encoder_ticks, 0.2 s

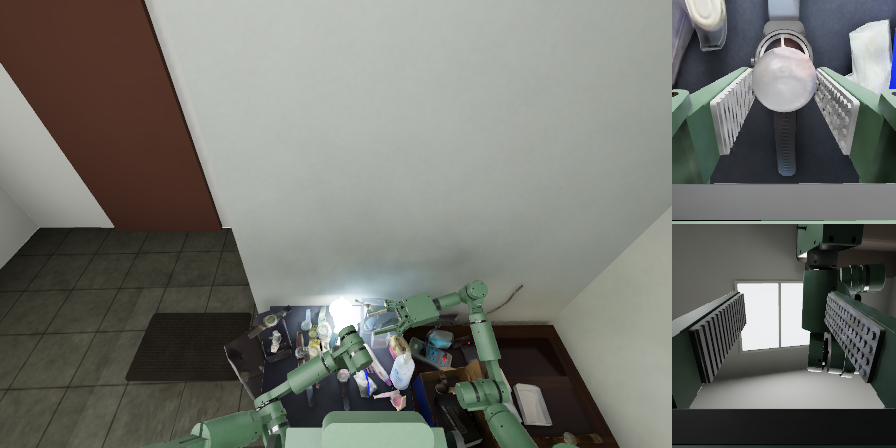R joints 149 -92 83 52 92 -99 -70, 447 -78 306, -26 96 -11, -97 -26 0, 57. L joints -117 -125 146 -67 -6 109 -70, 373 17 40, -1 0 -100, 9 -100 0, 43. Camera -54 68 1280, 71 -1 -71, 0 -100 2
3748,997,2995,2635,3093,917,1254,57,715,631,3714,1291,1977,3291,1255,43

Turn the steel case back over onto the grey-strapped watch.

3748,997,2995,2635,3093,917,1254,58,707,632,3707,1309,1975,3276,1263,41
